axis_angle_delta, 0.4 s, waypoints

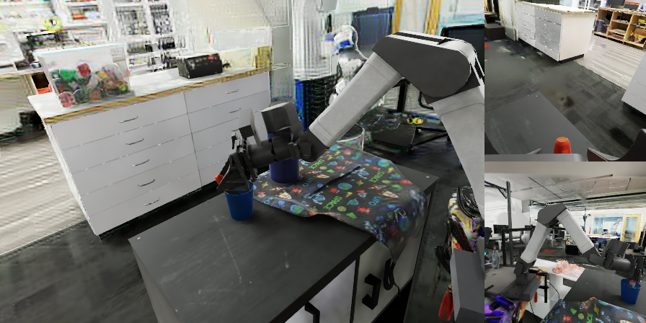R 553 -16 104, 88 40 -25, 44 -89 10, 54. Camera 185 484 458, 47 -76 -44, -87 -48 -10

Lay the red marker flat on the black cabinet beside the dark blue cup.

position: -0.1 0.0 -0.2; rotation: -0.80 -0.13 0.59 0.6; gripper: 5.2
